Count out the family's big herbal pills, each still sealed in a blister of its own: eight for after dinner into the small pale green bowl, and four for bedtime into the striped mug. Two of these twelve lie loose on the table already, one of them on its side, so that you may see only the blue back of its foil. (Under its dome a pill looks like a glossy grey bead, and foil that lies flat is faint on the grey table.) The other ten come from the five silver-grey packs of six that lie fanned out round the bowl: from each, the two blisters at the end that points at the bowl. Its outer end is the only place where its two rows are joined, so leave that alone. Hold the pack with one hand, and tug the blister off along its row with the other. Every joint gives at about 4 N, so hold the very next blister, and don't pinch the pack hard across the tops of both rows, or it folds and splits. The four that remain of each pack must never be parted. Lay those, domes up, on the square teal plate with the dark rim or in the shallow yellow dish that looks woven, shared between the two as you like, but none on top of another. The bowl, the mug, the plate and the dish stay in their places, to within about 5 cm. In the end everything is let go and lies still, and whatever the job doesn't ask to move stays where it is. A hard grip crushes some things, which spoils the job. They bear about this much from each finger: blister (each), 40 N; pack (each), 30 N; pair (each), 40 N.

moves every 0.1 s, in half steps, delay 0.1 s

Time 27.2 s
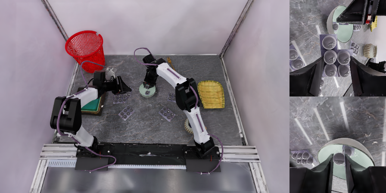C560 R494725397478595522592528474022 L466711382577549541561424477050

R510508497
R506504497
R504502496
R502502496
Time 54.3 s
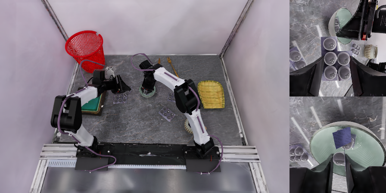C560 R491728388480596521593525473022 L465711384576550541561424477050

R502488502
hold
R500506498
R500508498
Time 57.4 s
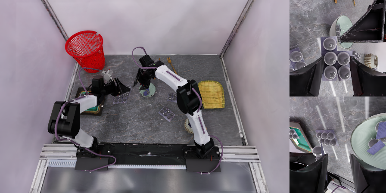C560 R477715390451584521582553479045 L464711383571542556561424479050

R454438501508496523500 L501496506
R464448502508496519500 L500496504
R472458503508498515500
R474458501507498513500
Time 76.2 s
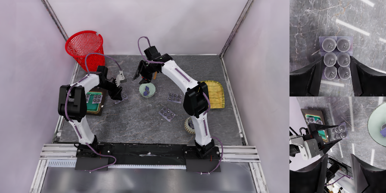C560 R479694388440577523575564483046 L453724379568573507537473411050

L540434520454410444500
L541434528456412444500
L542432536460412446500
R486518499 L540430542467420451500
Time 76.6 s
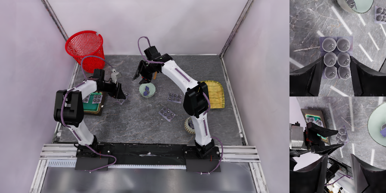C560 R479694388440577523575564483046 L458720377576562520561444443050

R470534499 L543430544473426454500
R462544498 L535434545487446467500
R454546499502500500500 L530444543498464478500
R466526503 L516454543505478487500
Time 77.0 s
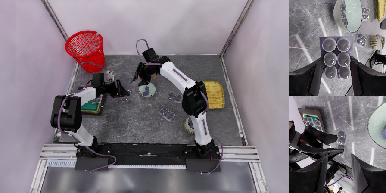C560 R476699387440578520576563483046 L463715378578553534562426475050

R479506510508504501500 L506466536509484493500
R491494513508504501500 L499472530510488497500
R495494513508504501500 L499476528512490499500
R497494510506504499500 L497476526512492501500
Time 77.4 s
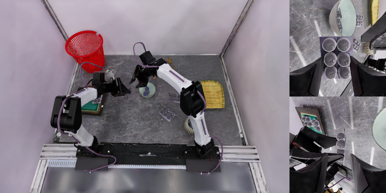C560 R473702386440578520576563483046 L465713380578551537560423480050

R497494508506504499500 L497478526514494501500
R497492506506502499500 L498478522514494501500
R496492504 L500480518512496501500
R496492502 L499486512508498499500
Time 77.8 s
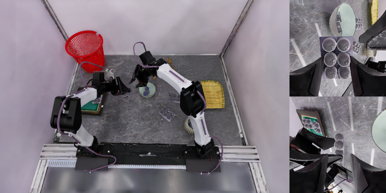C560 R473702387441578522576563483046 L464712382577550541561423479050

R498492500 L501494506
R498492500
R498492500
R498492500
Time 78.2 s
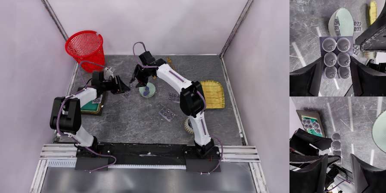C560 R473702387441578522576563483046 L464710383576548543561424477050

R498492500
R500492500
R500494502
R500492502
R500494500
R500494500
R500496500
R500496500
R500496500
R500496500
hold
R500496500
R500496500
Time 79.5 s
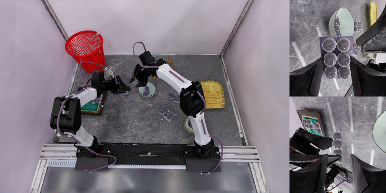C560 R473702388441578523576563483046 L464710383576548543561424478050

hold
R490514503
R479534506
R466548505
R456564504
R464566504
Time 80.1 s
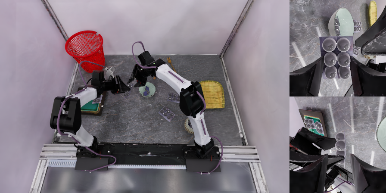C560 R470701388439576524575564486046 L464710383576548543561424477050

R479560506494504499500
R489542507494504499500
R493526511496504498500
R495528509496504496500
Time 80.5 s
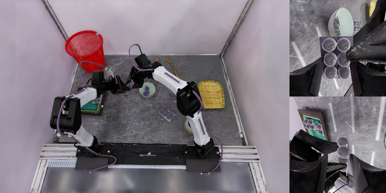C560 R466705387439576524575565486046 L464710383577548542561424478050

R497530506496504496500
R498536502494502497500
R498536502494502497500
R498536502494502497500
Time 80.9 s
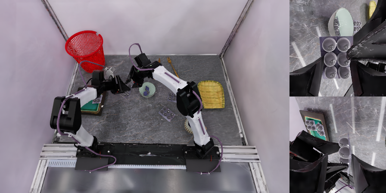C560 R466704388439575525575565486046 L464710383577548543561424477050

R498536500494502497500
R498534502494502497500
R498524500
R500514500
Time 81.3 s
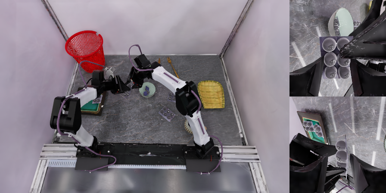C560 R466708388440576523575564484046 L464710383577548543561424477050

hold
hold
R500496500
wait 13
R500498498500500500495
R500496498502500500495
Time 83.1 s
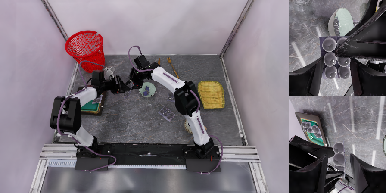C560 R466709389440577523575563483045 L464710383577548543561424477050

R502498498500500500492
R502496500500500500492
R502496500500500500492
R502498500500500500492
